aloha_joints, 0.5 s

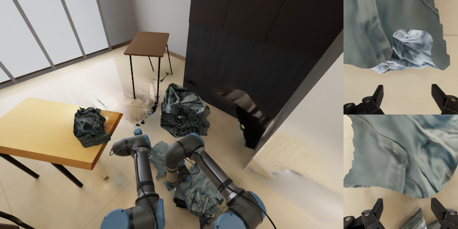R joints -55 -181 -93 18 95 4, 524 4 97, 17 21 -96, 54 -84 -9, 87. L joints -73 -187 -47 -41 85 144, 741 302 85, -8 -11 -99, -80 60 0, 88. Camera -93 23 1515, 70 0 -72, 3 -100 3
[-1.265, -3.264, -0.816, -0.717, 1.491, 2.513, 1.00, -0.956, -3.151, -1.626, 0.308, 1.656, 0.063, 1.00]

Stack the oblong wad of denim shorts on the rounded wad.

[-1.259, -3.312, -0.737, -0.789, 1.465, 2.522, 1.00, -0.957, -3.185, -1.580, 0.295, 1.656, 0.062, 1.00]
